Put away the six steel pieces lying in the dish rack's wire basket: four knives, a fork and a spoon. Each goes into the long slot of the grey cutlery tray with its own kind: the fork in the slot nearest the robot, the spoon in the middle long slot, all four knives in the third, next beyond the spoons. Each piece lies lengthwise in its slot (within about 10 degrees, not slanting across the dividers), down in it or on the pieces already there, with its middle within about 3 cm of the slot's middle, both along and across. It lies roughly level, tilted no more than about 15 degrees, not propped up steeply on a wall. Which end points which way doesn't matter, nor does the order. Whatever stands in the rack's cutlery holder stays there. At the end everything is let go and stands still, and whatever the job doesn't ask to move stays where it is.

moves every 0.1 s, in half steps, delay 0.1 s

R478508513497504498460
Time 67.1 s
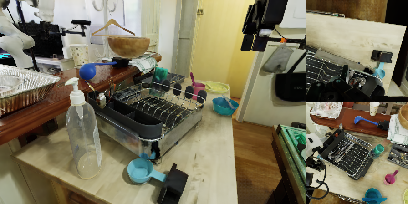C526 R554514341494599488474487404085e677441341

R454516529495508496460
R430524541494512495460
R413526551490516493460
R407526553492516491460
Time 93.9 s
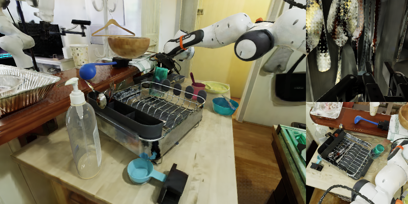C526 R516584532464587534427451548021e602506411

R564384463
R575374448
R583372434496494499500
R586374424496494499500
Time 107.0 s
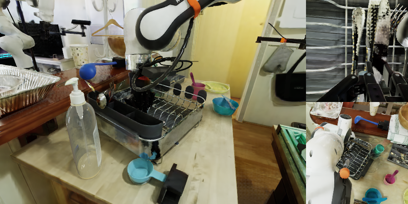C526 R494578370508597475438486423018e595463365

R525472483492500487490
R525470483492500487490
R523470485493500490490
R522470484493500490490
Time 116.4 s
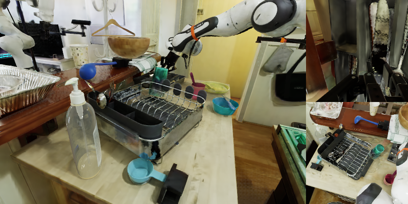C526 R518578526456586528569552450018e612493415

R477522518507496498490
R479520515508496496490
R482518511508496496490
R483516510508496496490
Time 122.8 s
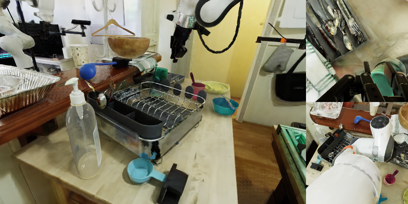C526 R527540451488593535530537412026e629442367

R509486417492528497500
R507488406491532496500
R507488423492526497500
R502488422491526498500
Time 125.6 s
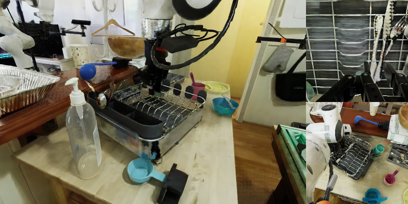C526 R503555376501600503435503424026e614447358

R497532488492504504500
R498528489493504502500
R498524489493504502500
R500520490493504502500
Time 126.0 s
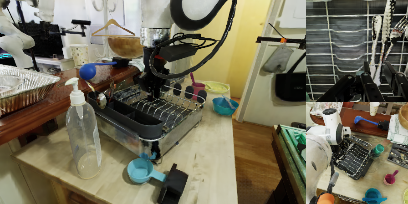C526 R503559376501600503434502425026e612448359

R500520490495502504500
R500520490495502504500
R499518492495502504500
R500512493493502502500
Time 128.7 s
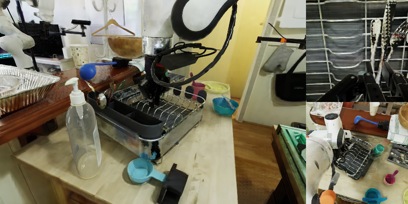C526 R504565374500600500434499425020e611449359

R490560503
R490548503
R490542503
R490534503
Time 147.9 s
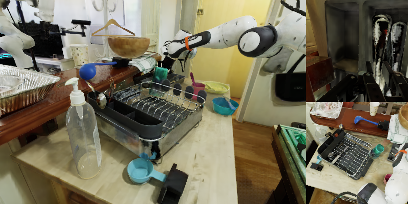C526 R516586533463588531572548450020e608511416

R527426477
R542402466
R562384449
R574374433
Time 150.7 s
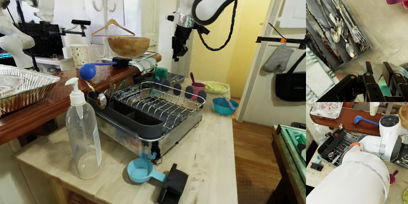C526 R530541458491594533529534410020e627444369

R482484430495524496500
R478484425492528497500
R473486416491530498500
R474486434494524498500
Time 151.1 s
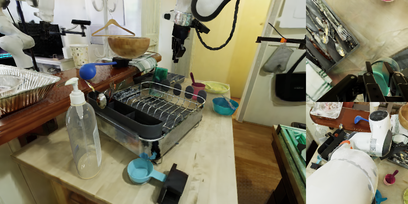C526 R528540447496595530516530406020e627443366

R468484432494524498500
R465486430491528498500
R456486421491532498500
R461486439493524500500
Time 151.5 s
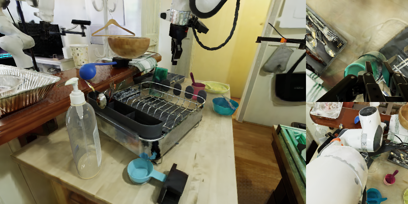C526 R526540437500596528505528404020e627443364

R453490436490524500500
R448494432487528501500
R441498422484532501500
R446498438487524501500
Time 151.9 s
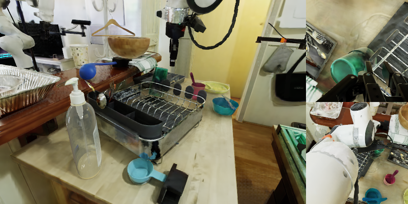C526 R522540425503597524490524403020e625443363

R440502436487524501500
R435504433486528502500
R428506422483532503500
R423508416483534503500
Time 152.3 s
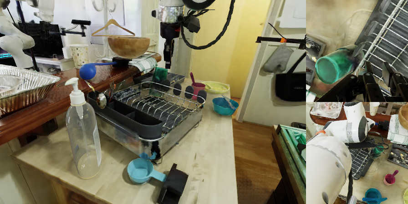C526 R516541416505598520477520405020e621444362

R418510413483534503500
R417512414482536504500
R417512414482536504500
R417512414482536504500
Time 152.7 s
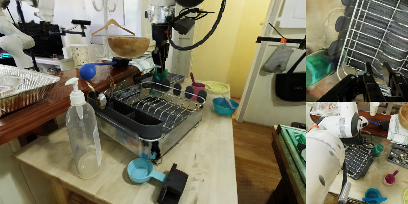C526 R507543404504599513460514409020e616447362

R418510415484534505500
R418514415484534505500
R419520414484534505500
R421524415484534505500
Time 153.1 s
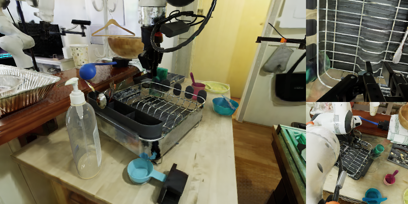C526 R499545392502600507444508417020e611450361

R428542425485528507500
R434552437486522505500
R441558452488518506500
R447548464491514506500
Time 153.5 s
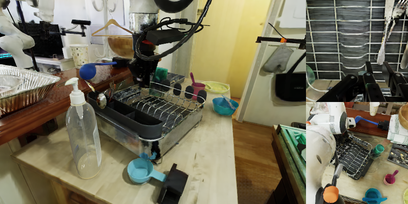C526 R493552383502600503434504425020e606452361

R456542475492508504500
R463534480492504504500
R466530485492502504500
R469526485494502505500
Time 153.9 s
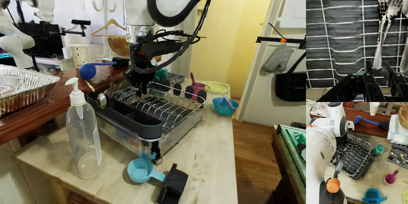C526 R491558382501600503432503427020e603455361

R471524486495502504500
R473522485495502504500
R475522487493500502500
R476522485495500504500
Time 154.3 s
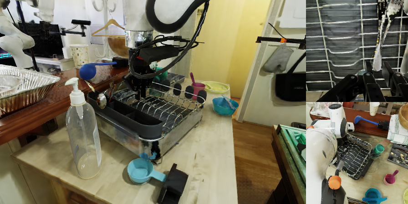C526 R491561382501600502431502427020e602456361

R478520486495500504500
R478514486495500504500
R479508487495500504500
R479504487495500504500
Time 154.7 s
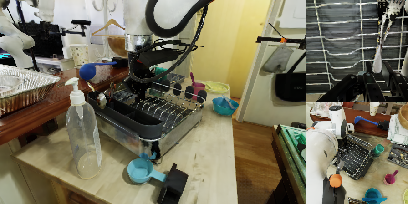C526 R490564382501600502431502427020e601457361

R479504487495500504500
R479504487495500504500
R479504487495500504500
R482504487
R484502491
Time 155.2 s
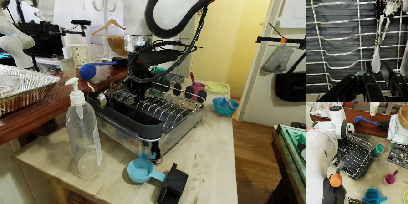C526 R489564381500600501431501428020e601457361

R486500495
R490498500
R494498501
hold
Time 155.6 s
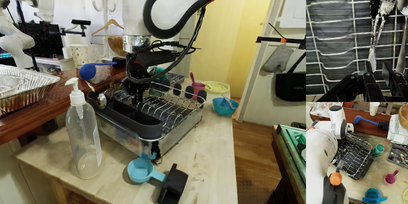C526 R488564380499600500431499428020e600458361

hold
R504498501
R504498501
R504500501
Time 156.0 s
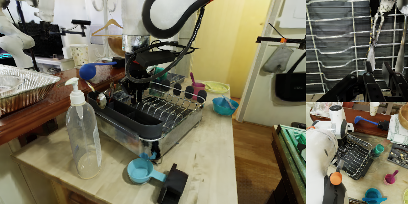C526 R487564380499600500431499427020e600458361

R504500501
R504500501
R504500501
R504500501
R504500501
R504498501
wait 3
R500522500500500500508
R498548499500500500508
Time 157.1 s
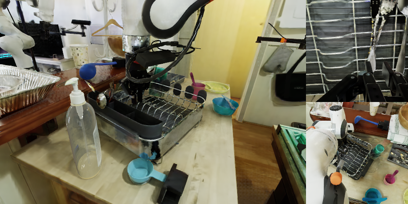C526 R488564380499600500431500427021e599458361

R498546499500500500505
R494558498
R491558498
R488548499
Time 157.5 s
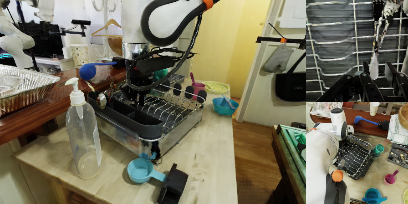C526 R489571380502600499431501427028e597460362

R490540500
R492532501
R492530501
R493530500
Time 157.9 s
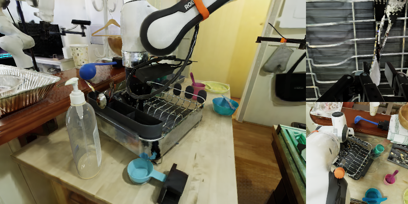C526 R488576380502600499431501427028e595462362

R493524500
R493524500
R493524500
R494522501
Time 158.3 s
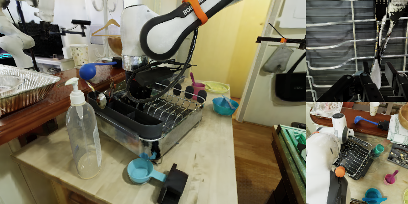C526 R488579380502600499431500427028e594463363

R494524501
R496526499
R496524499
R496518499
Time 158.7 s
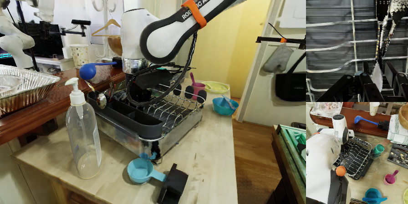C526 R488581380502600499431500427028e594464363

R493512500
R493508500
R493508500
R496508499
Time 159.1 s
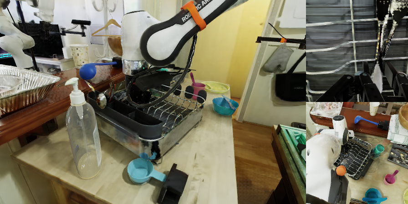C526 R488582380501600499431500427028e594464363

R500506500
hold
hold
hold
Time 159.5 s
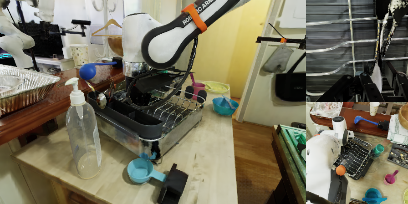C526 R487583380499600499432499427028e593464363

hold
hold
R503498500501500498472
R502498501501500498472
R502498501501500498476
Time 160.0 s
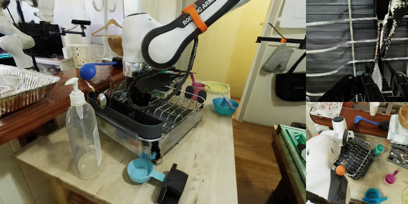C526 R487583380499600500432499427020e593464363

R502498501501500498484
R502498501501500498484
R502498501501500498484
hold
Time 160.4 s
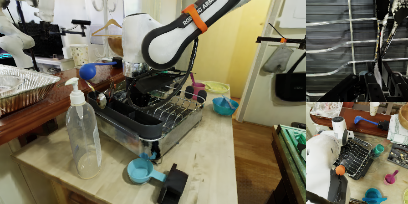C526 R487583380499600500432499427016e593464362

hold
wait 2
R500492503502500501490
R499486502502500504490
R495482506505500506490
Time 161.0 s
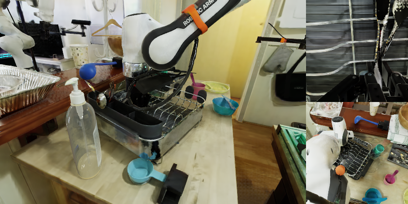C526 R487583380499600501432500427016e594464362

R490478510507500508490
R483480513504500508490
R479484515504500508490
R474488518502500507490
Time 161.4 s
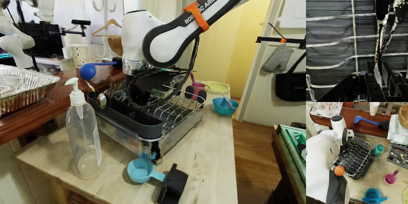C526 R487581381498600503432501427016e594464362

R467488521502500507490
R461488523502500507490
R458490526501498506490
R468466524
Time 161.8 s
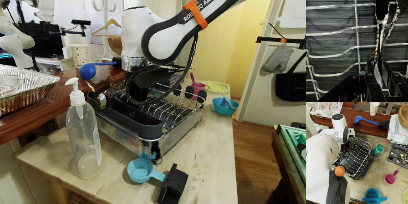C526 R484578385496600505431501427016e594463362

R479440522
R490402520
R500370520
R509360519
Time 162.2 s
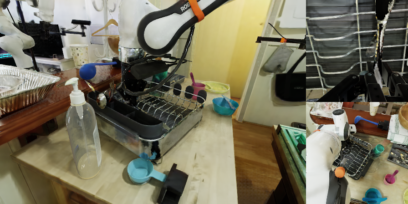C526 R482570388496600506431501428016e595463362

R513364517
R508410509496496502490
R504454501496496502490
R500490497494494501490
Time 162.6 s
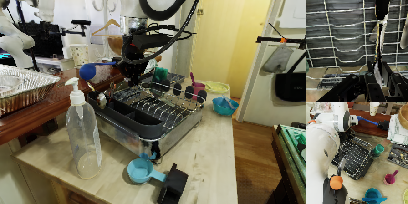C526 R483550391495600507430501428016e601457362

R496506495494494501490
R496508495494494501490
R496508495494494501490
R496506495494496501490
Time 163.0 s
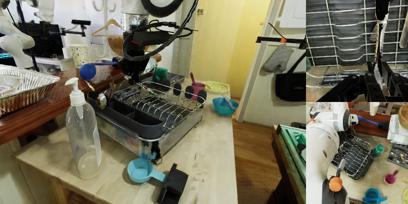C526 R484550391495600507431502427016e601457362

R495504494
R494502495
R495500496
R495498496
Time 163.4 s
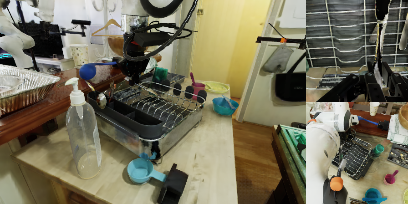C526 R484551390495600505432500427016e601457362

R494498498
R496498499
R494498501
R494498501
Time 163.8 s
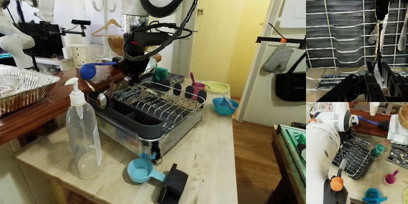C526 R484551390495600504432500427016e601457362

R496498502
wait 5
R512492524498508503490
R527482547494518505490
R530482547495516504490
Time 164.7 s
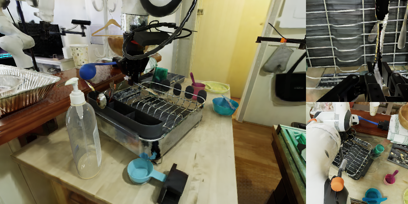C526 R483550392494600503430498428016e602457363

R545474557494520505490
R555470557494524508490
R564466562494526508490
R560470547495522506490
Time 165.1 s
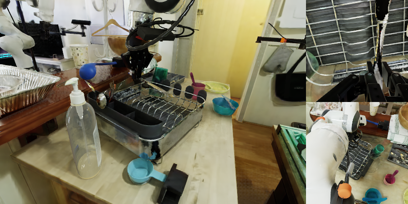C526 R487547403490600500423493436016e605455366

R563470546495524506490
R563470549494526508490
R569468558494528508490
R561474545495524506490
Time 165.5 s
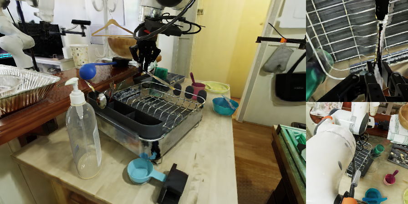C526 R492543411487599499418488444016e609452367

R563474549495524506490
R563474549494526508490
R566472558495530511490
R559478545497524508490
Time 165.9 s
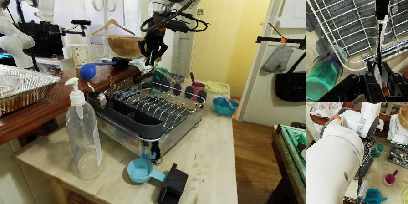C526 R499539422481598498412482455016e614449369

R559478548497526508490
R559480551494526508490
R561480559495530511490
R555484547497524508490
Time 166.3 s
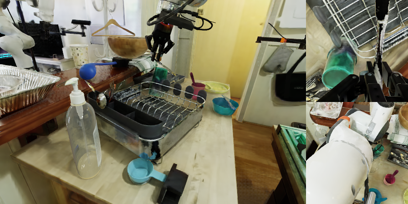C526 R505536432476597498409477466016e618447370

R555486550497526508490
R554486552496526509490
R557486561496530509490
R551490549497524508490
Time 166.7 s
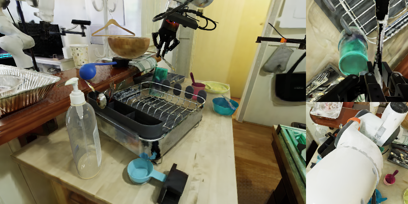C526 R510534443472596500407472477016e621446371

R551492552497524508490
R549494555497526508490
R550496564497530510490
R543496549497524508490
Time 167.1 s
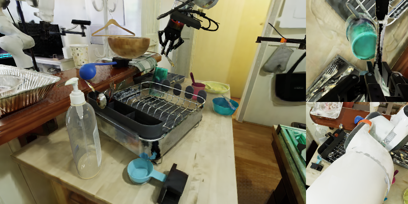C526 R516533454468595503406468488016e623446373

R543502554498524506490
R541504560498526506490
R540508571498528509490
R533510556498524506490
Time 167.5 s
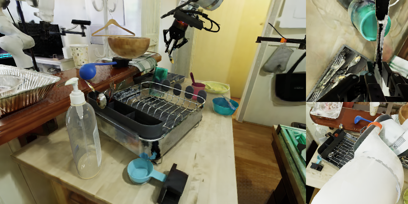C526 R521533464464593506407464499016e624447375

R531514562498524506490
R529516568498524506490
R528516580500526507490
R523514567501522506490
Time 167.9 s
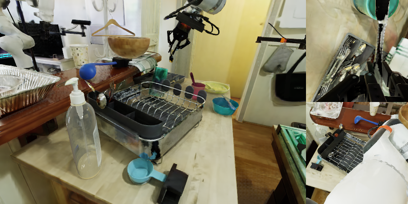C526 R526535474462592510408461509016e623448377

R521516570501522506490
R520516574500524507490
R520518584500526507490
R518516570499522504490
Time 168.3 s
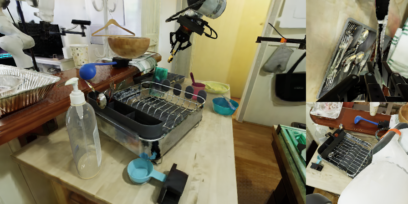C526 R530537485460590514411458518016e622450381

R517518575499522504490
R516518579501524506490
R519518589501526506490
R517516572501522506490
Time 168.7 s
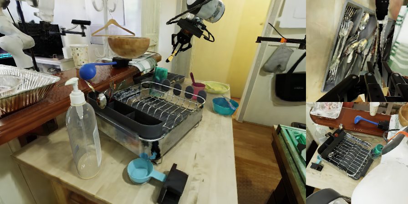C526 R533540495459589518414456525016e620453385

R517516575501522506490
R516516579501524506490
R519518589502526507490
R516514573502522504490
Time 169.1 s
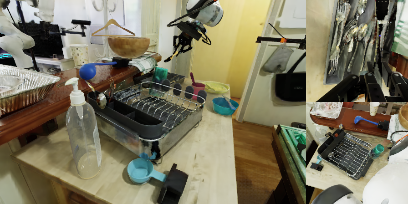C526 R536543507459588524419452534016e618458391

R510524574502520504490
R502530578502520504490
R499538586502522507490
R487552585502520504490
